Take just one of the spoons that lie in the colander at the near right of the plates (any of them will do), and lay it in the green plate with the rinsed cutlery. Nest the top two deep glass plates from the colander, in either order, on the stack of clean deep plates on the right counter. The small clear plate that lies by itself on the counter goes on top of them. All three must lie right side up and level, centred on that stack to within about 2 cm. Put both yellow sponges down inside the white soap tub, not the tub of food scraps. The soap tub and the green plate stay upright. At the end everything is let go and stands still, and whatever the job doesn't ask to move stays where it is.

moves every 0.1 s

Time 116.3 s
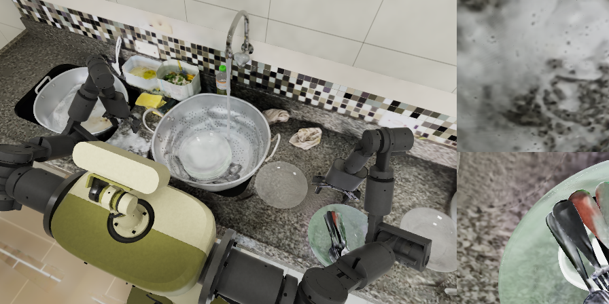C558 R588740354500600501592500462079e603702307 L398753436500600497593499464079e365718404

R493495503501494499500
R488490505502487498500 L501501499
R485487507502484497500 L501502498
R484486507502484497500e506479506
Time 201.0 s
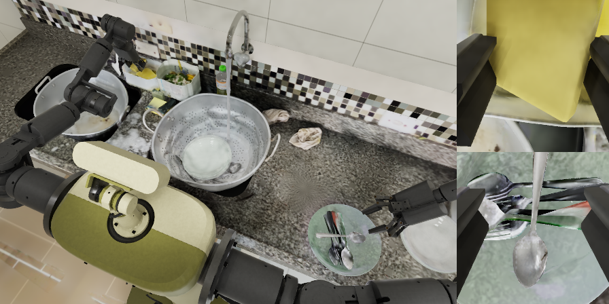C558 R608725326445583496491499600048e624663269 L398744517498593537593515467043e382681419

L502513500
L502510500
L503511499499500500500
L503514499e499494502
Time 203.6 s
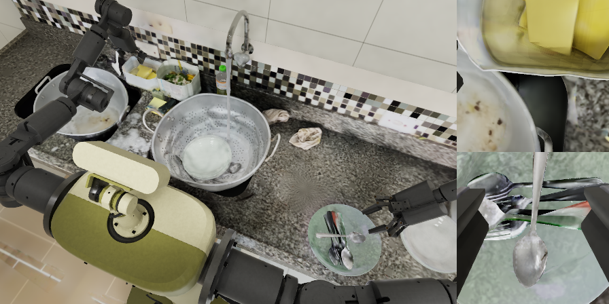C558 R608725326445583496491499600048e624663269 L400727511498594534593514466075e381674420

Le495500501
hold
hold
hold
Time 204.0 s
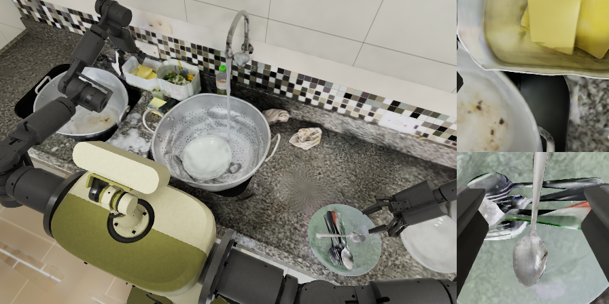C558 R608725326445583496491499600048e624663269 L400727511497594534593515466075e380674421

hold
hold
hold
hold
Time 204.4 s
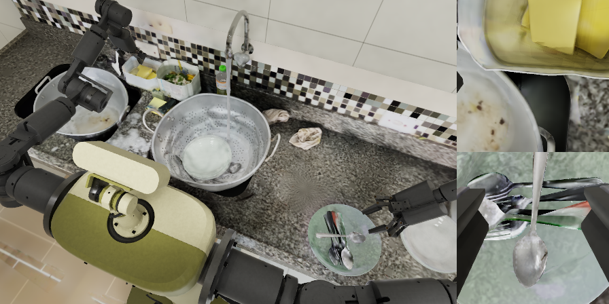C558 R608725326445583496491499600048e624663269 L400727511497594534593515466075e380674421

hold
hold
hold
hold
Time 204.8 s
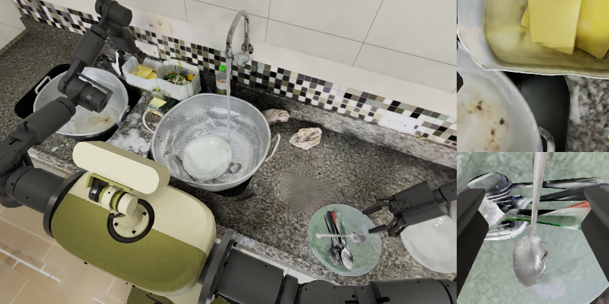C558 R608725326445583496491499600048e624663269 L400727511497594534593515466075e380674421

hold
hold
hold
hold
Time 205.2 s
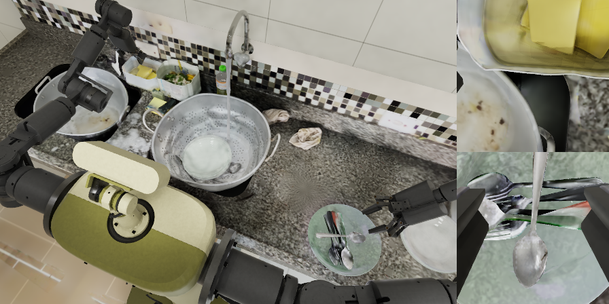C558 R608725326445583496491499600048e624663269 L400727511497594534593515466075e380674421

done
